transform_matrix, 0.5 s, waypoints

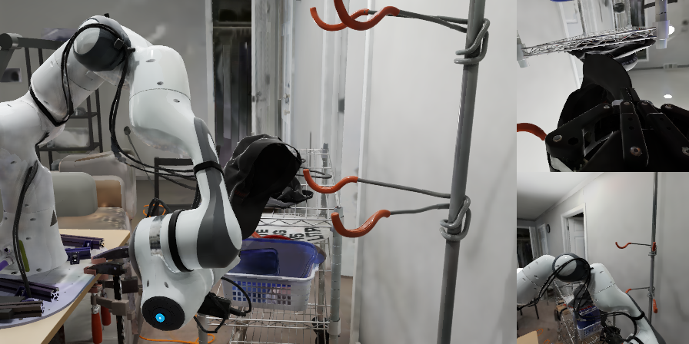R 456 -62 28, 15 99 2, -98 15 15, 4. Camera 575 -1095 417, -3 97 -23, 100 4 0
matrix: -0.148 -0.977 0.153 0.456 0.044 0.148 0.988 -0.062 -0.988 0.153 0.021 0.028; gripper: 0.004

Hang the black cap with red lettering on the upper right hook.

matrix: -0.093 -0.990 0.107 0.525 -0.024 0.110 0.994 -0.095 -0.995 0.090 -0.034 0.012; gripper: 0.000
